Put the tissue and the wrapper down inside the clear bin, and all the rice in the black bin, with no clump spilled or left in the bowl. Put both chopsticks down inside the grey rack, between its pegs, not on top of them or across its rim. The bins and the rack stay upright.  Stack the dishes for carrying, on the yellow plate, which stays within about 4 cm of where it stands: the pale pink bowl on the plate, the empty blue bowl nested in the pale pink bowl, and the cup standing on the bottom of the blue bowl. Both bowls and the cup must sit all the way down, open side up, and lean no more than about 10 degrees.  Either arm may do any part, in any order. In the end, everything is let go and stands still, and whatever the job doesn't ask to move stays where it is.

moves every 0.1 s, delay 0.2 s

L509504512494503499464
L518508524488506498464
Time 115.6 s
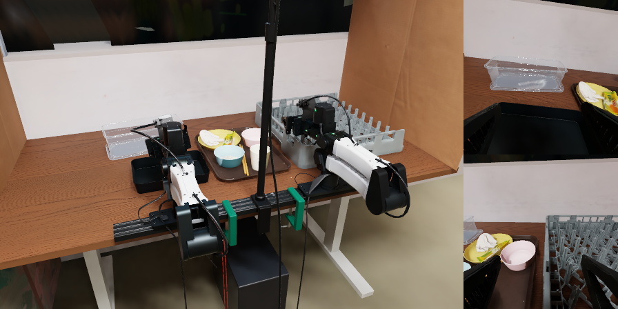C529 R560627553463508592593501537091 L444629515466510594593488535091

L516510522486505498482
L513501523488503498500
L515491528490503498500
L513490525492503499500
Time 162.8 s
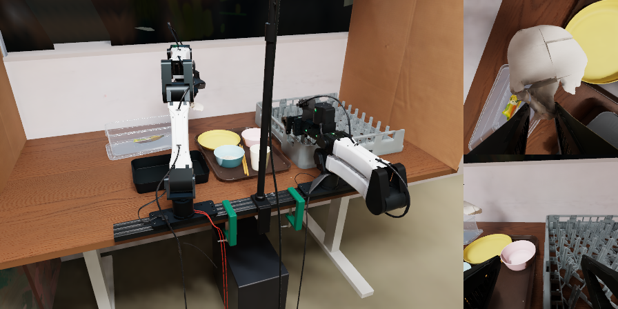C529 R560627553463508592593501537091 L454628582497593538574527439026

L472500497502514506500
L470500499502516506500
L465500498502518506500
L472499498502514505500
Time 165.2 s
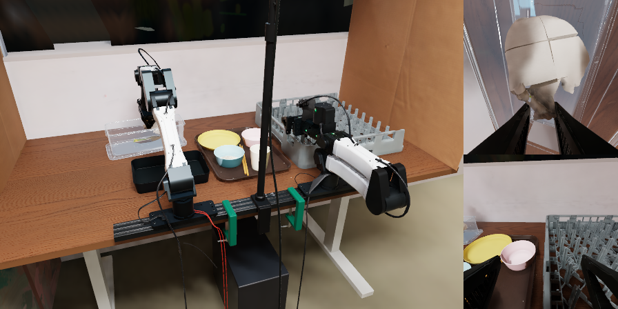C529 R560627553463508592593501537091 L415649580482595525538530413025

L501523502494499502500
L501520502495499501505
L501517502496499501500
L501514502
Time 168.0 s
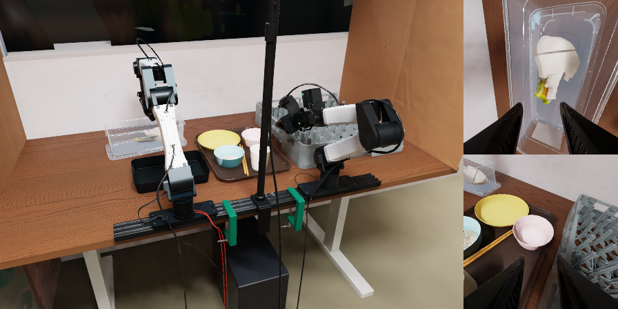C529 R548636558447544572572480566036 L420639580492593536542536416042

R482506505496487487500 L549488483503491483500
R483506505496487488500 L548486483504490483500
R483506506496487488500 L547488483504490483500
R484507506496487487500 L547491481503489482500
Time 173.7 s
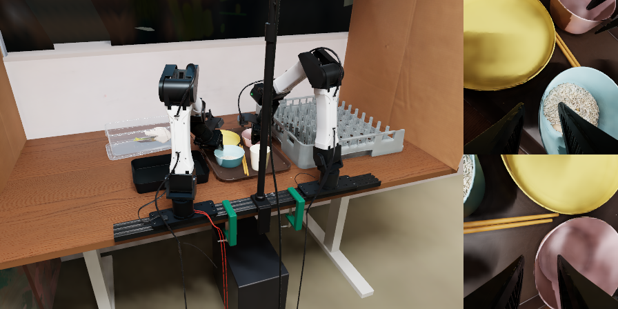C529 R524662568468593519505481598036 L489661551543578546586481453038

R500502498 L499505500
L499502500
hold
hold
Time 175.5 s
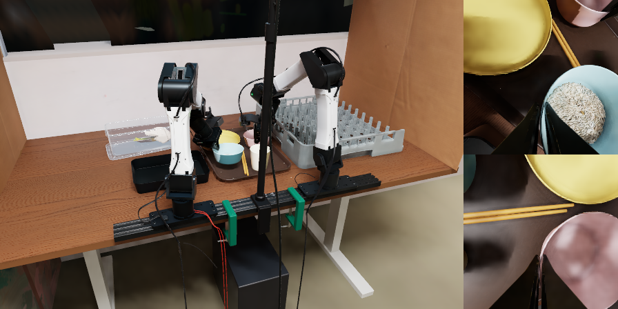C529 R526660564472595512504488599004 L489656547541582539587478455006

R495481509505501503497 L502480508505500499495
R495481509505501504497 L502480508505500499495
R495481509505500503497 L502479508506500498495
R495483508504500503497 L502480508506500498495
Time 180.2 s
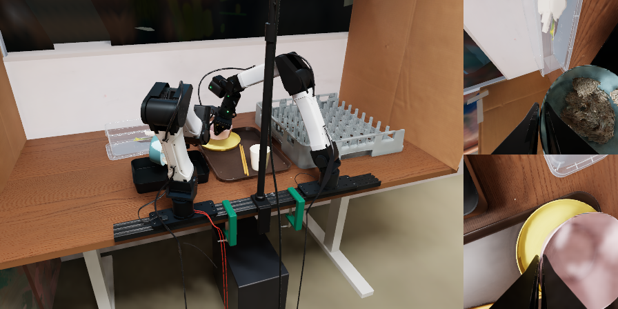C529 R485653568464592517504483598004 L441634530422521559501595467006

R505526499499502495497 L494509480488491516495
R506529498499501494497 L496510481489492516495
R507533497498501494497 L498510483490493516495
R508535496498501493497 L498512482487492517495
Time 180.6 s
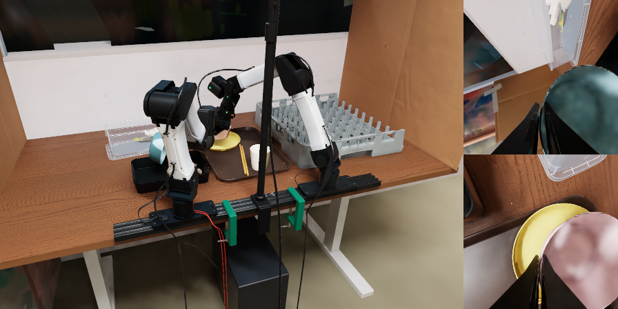C529 R484654569463591519504481598004 L443632529419510557491595469006

R509533496498501493497 L495514481483492515495
R508529496498501493497 L493516482482493512495
R508526497498501494497 L492513483486493509495
R508525497498501494497 L493512485490494506495
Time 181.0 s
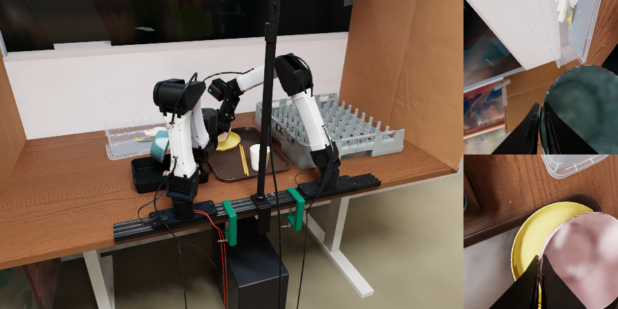C529 R484656569463591519504482598004 L445631529417502556482594470006

R508524497498501494497 L493513486490495505495
R508525497498501494497 L493513486491495504495
R507521497499501494497 L494509489494496503495
R504512498500501496497 L496505493497497502495
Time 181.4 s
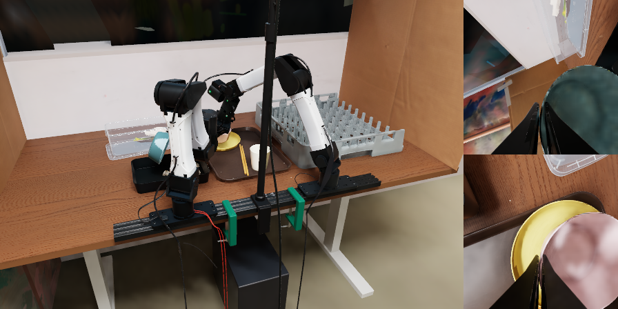C529 R484659569464592518504482598004 L444632527416502554479591463006

R501504500 L498502497
R502503500
R502503500
R502503500
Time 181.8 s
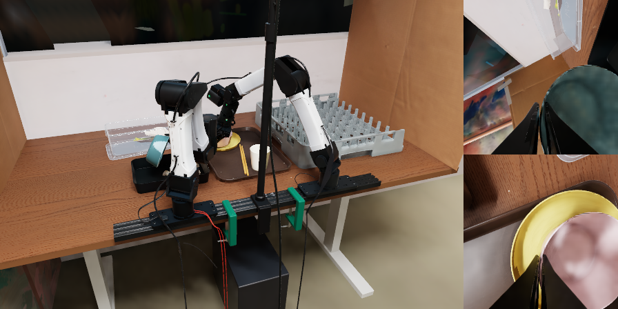C529 R485662568468593518504482598004 L443634525414503551478589459006

R502503500
R501503500
R501503500
R501503500
R501503499
R501502499
R501502500
R501502499499500500540 L498499502501500492495
R501502500499500500540 L496497504501499484495
R501484500500500500531 L497482510518498471495
R498461501501500502508 L499474519531496463495
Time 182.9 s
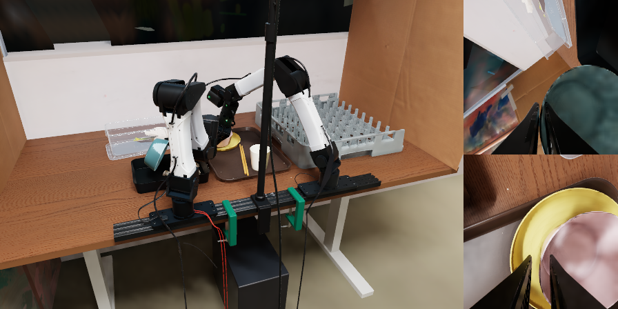C529 R486664568469593517504483598031 L442639523414509550475577441006

R493458504503499504500 L501482517528497470495
R494447505505502508500 L501488515522497472495
R503441499504504509500 L500490513515498472495
R514440492503508509500 L500488517514497470495
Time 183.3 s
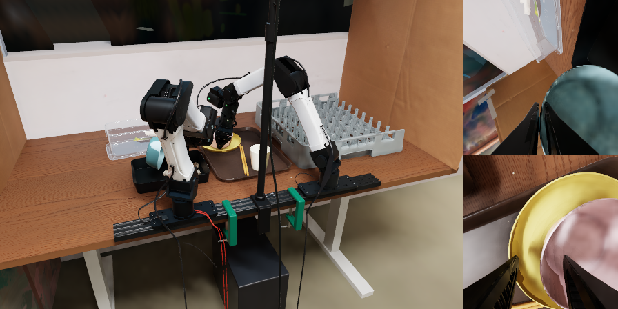C529 R489664566475596513504488599050 L440635524416526547497586448006

R521446486503510509500 L504487522515497469495
R517463488502508507500 L506489520513498476495
R520471487500508506500 L509491522511499476495
R526472485499510505500 L511493525508499475495
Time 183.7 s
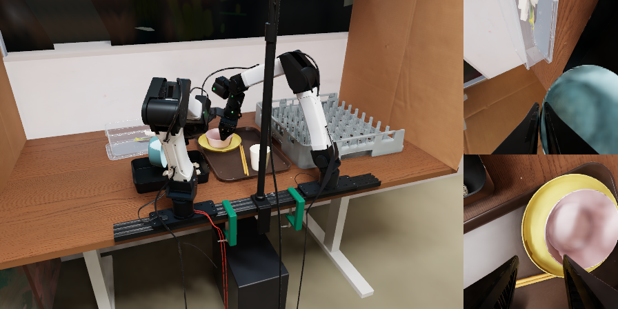C529 R494652562473595515511487599050 L439634527422544546521586453006

R520472489500508506500 L509492522508499480495
R520468489501509507500 L511493525508498479495
R525471485501510507500 L511494525506498476495
R520475488501509506500 L509493522506498480495
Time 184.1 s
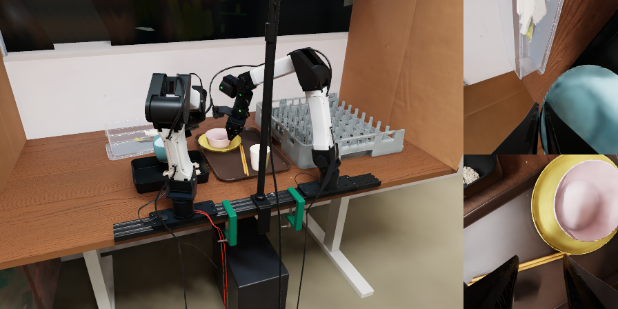C529 R502649556474595515520490598050 L441634532432557546538582457006

R521475487501510506500 L512492523507498479495
R525477483500511506500 L513493524506498477495
R521480486500509505500 L510493522506498481495
R519478485501510506500 L516492529506498479495
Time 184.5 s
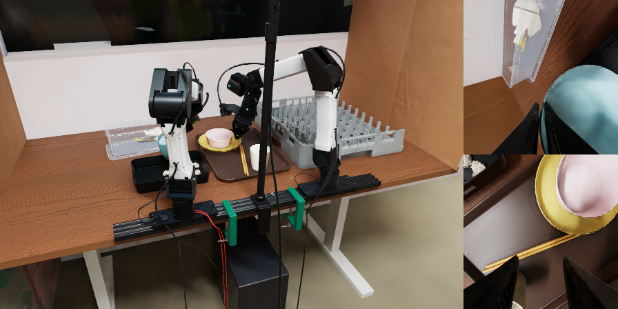C529 R510647550474595515529493596050 L443634537443568545554573458006

R521482481500511506500 L522493535505498477495
R519484483500509505500 L519492532506498480495
R513483487501507505500 L521493533506498479495
R510486489501506505500 L523494535505497477495
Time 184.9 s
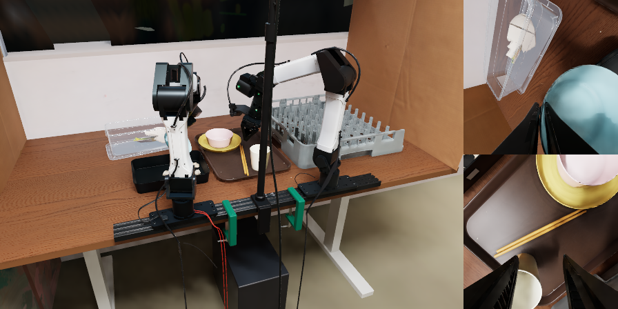C529 R518645544475596515539496592050 L447635545455577545567562460006

R508488490501505504500 L520494532505497480495
R506487491502504505500 L522497532504497478495
R505487491502503505500 L525498534504498477495
R505487492502502504500 L521496532504498480495
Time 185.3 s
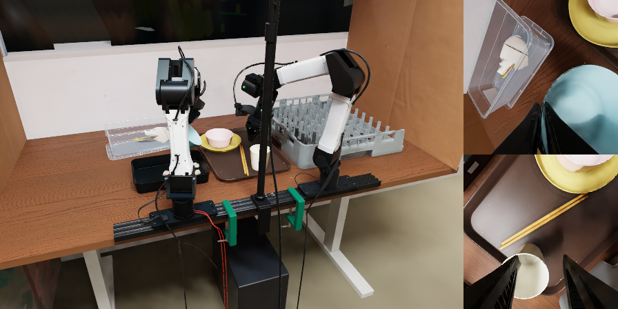C529 R522644540475596515545498589050 L453636554469584545578550462006

R505487492502502504500 L524498532504498478495
R505488491502503504500 L526498535504497476495
R504488493502502504500 L522497530504497479495
R505488493502503504500 L524499530503498478495
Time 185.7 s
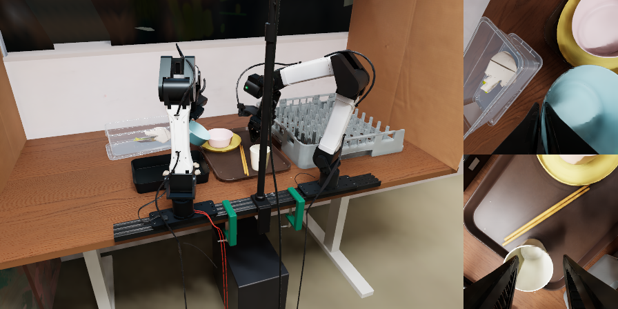C529 R524644538475596515549499587050 L459638563484588545586535463006

R506488491502503504500 L526499534503498476495
R505489492502502504500 L522497530504498479495
R504488493502502504500 L523498529503498478495
R505489493502502504500 L524495529503498479495
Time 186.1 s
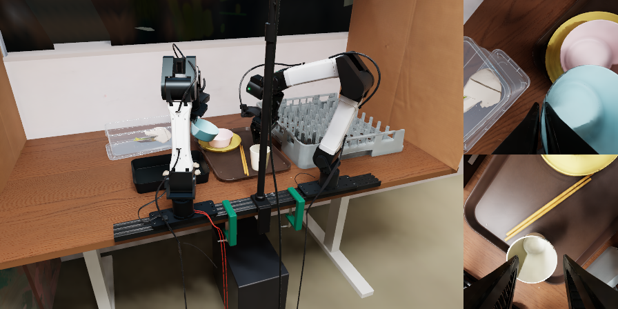C529 R527643535476596515552499586050 L465641572499589545592518465006

R505489493502502504500 L523494531504498479495
R502489495502501504500 L518493522503498484495
R501490496502501504500 L516492519503499485495
R502491496502501504500 L514490519503499487495
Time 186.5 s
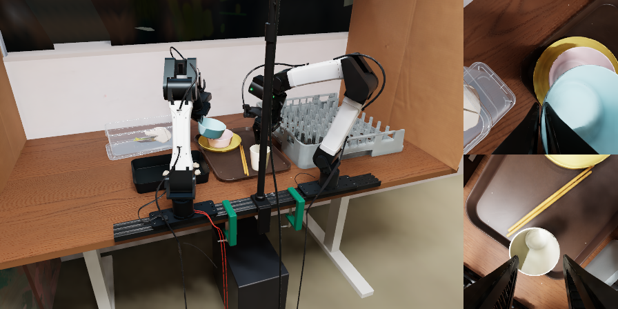C529 R529643533476596515554500584050 L471644579513588546594503467006

R502490496502501504500 L514491519503499487495
R501489496503500504500 L512492517503499488495
R501489497503500504500 L511492515503499489495
R501490497503500503500 L510491515503499490495
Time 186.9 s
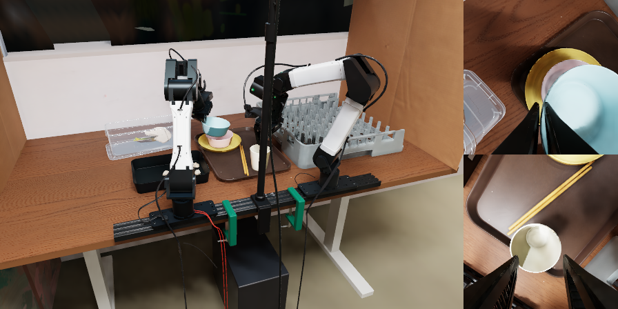C529 R529643532476596515556501583050 L474645583521586546595494468006

R501490498502500503500 L509490515503499491495
R501491497502500503500 L509490515503499491495
R500490498502500504500 L508490513503500492495
R500490498503499504500 L507490511503500493495
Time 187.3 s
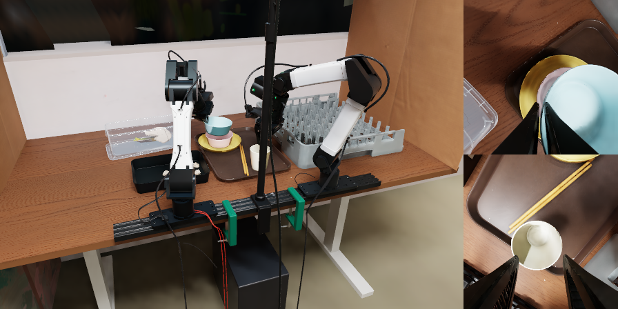C529 R530643531476596515556501583050 L476646585525585547594488469006

R499490499503499504500 L505489509503500494495
R499490499503499504500 L504489509503500495495
R499490499503499504500 L504489508503500495495
R499490499503499504500 L503489508503500496495
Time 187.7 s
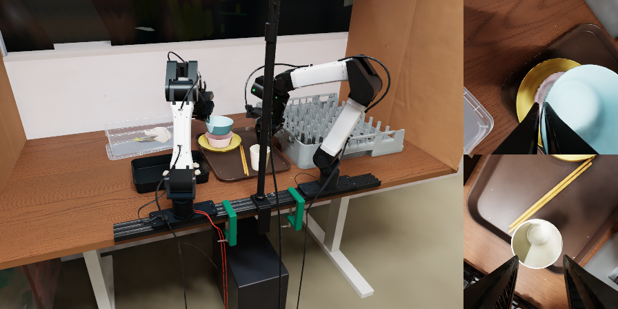C529 R531643531476596516557501582050 L477646586528584547594486470006

R499492500502499503500 L502491506502500497495
R499496500 L501494504
L500498502
hold
